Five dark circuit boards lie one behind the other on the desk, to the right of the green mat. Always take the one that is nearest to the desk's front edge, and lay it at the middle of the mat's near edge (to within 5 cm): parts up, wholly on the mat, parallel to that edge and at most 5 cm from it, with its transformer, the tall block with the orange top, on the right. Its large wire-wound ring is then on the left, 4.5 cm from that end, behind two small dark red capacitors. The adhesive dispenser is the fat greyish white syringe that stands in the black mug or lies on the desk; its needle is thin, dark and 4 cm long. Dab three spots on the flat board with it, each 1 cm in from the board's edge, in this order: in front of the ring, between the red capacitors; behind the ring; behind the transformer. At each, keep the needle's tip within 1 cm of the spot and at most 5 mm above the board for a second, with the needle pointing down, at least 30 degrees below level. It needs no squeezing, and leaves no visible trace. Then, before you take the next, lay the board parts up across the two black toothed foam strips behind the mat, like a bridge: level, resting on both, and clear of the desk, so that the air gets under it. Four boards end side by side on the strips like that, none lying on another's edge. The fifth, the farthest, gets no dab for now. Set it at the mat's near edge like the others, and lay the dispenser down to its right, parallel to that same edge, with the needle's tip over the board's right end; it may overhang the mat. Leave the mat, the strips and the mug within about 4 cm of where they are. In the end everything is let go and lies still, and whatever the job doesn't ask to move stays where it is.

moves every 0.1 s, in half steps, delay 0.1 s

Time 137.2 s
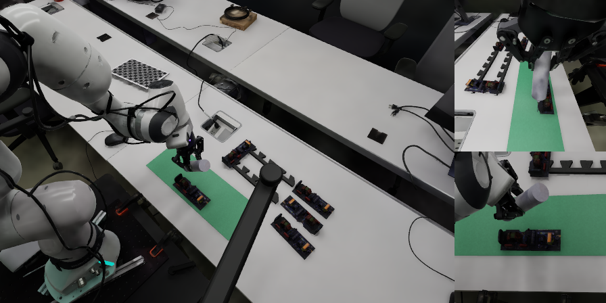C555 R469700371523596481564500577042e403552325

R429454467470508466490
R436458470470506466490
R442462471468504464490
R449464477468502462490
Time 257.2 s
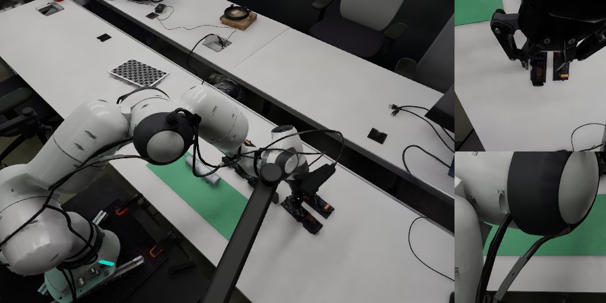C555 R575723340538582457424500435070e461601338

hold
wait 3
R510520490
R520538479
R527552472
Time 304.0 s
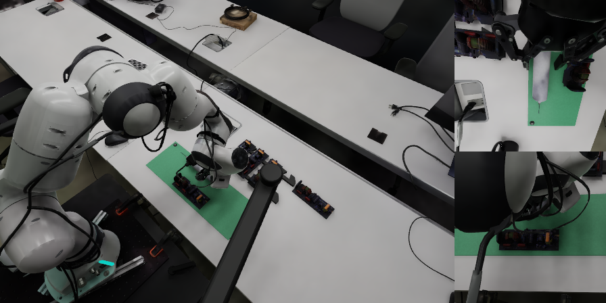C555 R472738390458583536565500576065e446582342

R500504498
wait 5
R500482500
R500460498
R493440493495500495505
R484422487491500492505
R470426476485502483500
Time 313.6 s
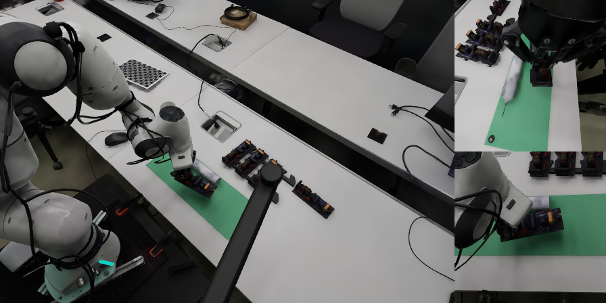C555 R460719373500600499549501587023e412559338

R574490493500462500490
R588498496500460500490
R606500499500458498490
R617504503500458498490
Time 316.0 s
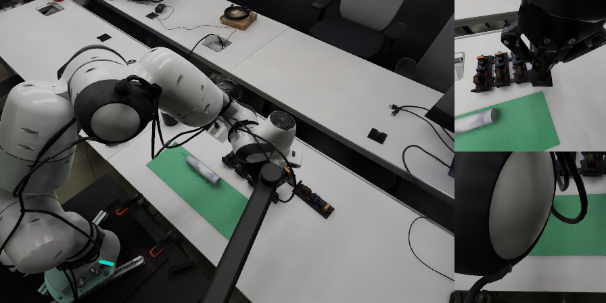C555 R538712362501600500443500582023e447576334

R570568527500470500490
R545586535502476500490
R526596537502482500490
R514590535502488500490
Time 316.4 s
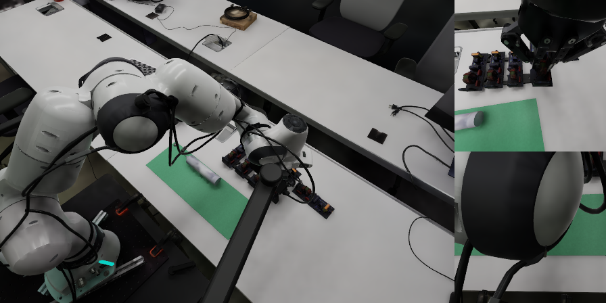C555 R545717363500600499434501575023e453583334

R512582535502490498490
R514570533503492496490
R517562531505492497490
R517554528505494497490
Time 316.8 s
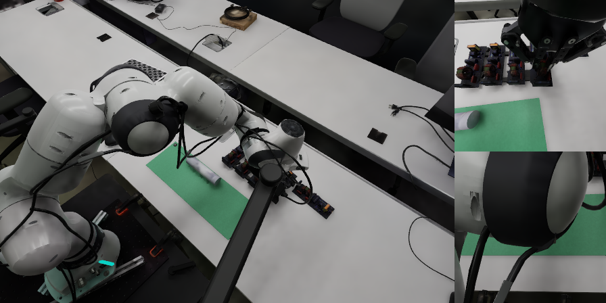C555 R544724364498600498433500574023e455588336

R520550526505494497490
R520550524505494495490
R520552524505494495490
R518552524505496495490
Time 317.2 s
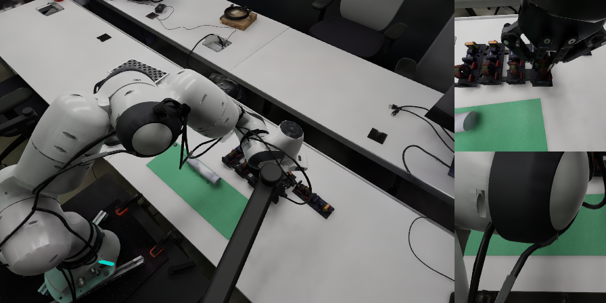C555 R544727365498600498432501573023e456590337

R518552524505496497490
R518552524507496497490
R518546524507496497490
R518542524507496495490
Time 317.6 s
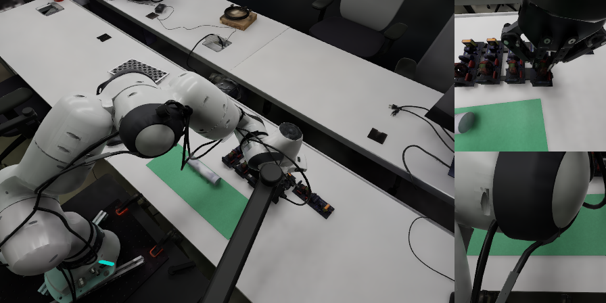C555 R544729365498600497432501573023e456591337

R518538524507496495490
R516536523507496495490
R514536523507496497490
R514536523507496497490
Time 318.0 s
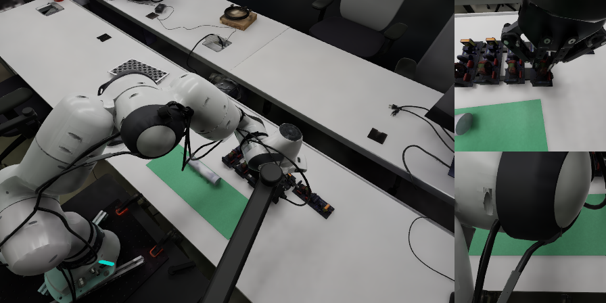C555 R544730365499600498432501573023e457592337

R513534519505496497490
R510526512
R507514507
R503502505
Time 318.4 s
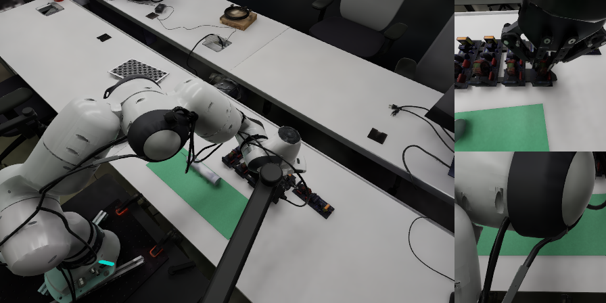C555 R546734367500600500431501572023e458595338

hold
hold
hold
hold
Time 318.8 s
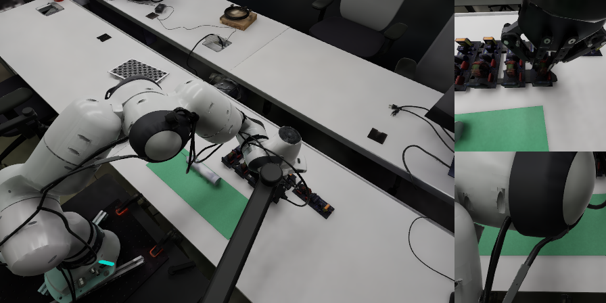C555 R546734368501600500431500572023e459596338

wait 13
R496500497500500502532
R496500497500500502532
R496500499500500502532
R496500497500500502523
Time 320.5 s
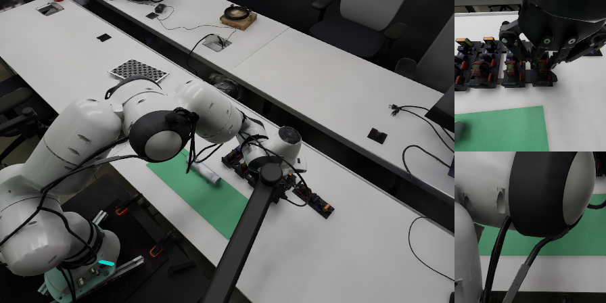C555 R546734368501600500431500572037e459596338

R498500498500500502514
R498500498500500502505
hold
hold
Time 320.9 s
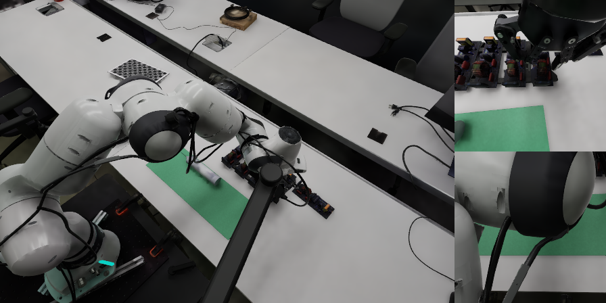C555 R546734368500600500431500572056e459596338

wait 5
R502472498
R502446500500502500500
R508426501500510498515
R512412500499516496515
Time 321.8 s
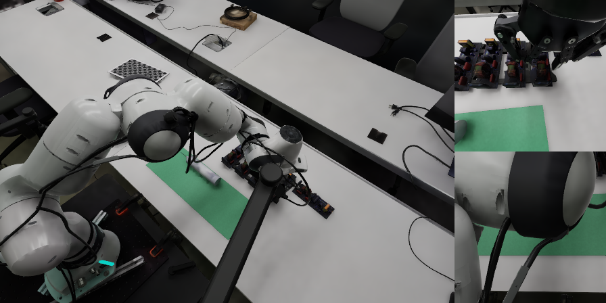C555 R546732368500600501431500572057e458594338

R517430497499532496511
R519452497497542493500
R523478498497552493500
R528496501496556491500
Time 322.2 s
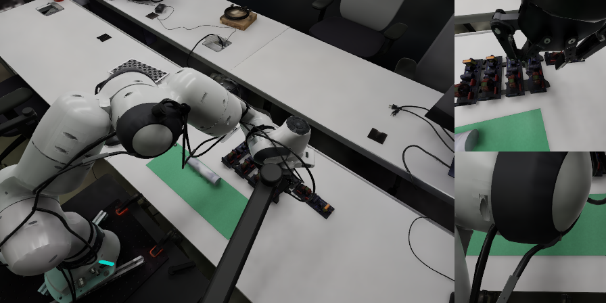C555 R551721368502600502441500581070e456590337

R534502502496558491500
R544506506496560491500
R548512507496560489500
R552514507496560489500
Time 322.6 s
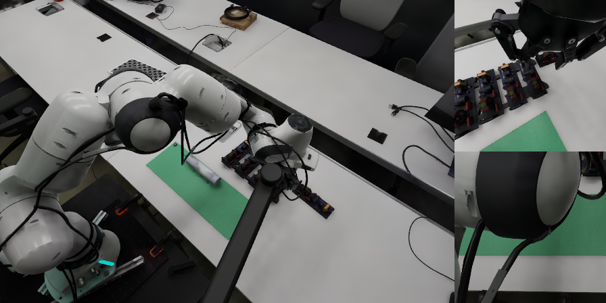C555 R554719368505600501466501594070e455591339

R554516506496558489500
R553516508494558489500
R553514508494558489500
R555514508494558489500
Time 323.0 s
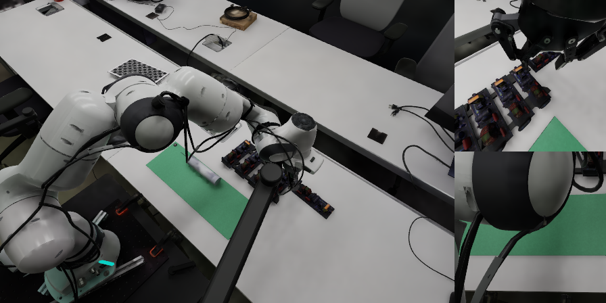C555 R560719368509600498494502600070e456595342

R555514510496558489500
R555514508496560489500
R555514508496560489500
R555514508494560489500
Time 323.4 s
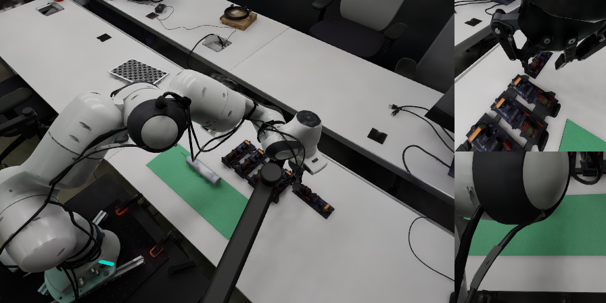C555 R566719368511599495522502597070e457601344

R555514508494558489500
R553514510494554489500
R545514510494542489500
R539516509496536491500
